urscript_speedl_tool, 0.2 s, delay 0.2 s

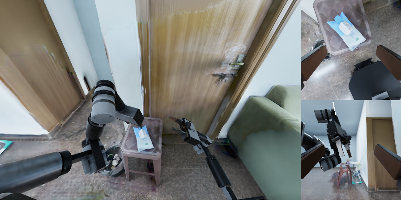R 122 436 391, -84 -54 1, 1 0 100, 74. L -89 422 373, 17 93 33, 91 -2 -41, 74. Base. Camera 1239, 0 58 82, 100 1 0

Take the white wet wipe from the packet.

speedl(in_tool([0.000, 0.000, 0.000, 0.00, 0.00, 0.00]), a=5) # right
rq_move(0) # right
speedl(in_tool([0.000, 0.000, 0.000, 0.00, 0.00, 0.00]), a=5) # left
rq_move(0) # left
set_base([0.048, -0.022, 0.00])
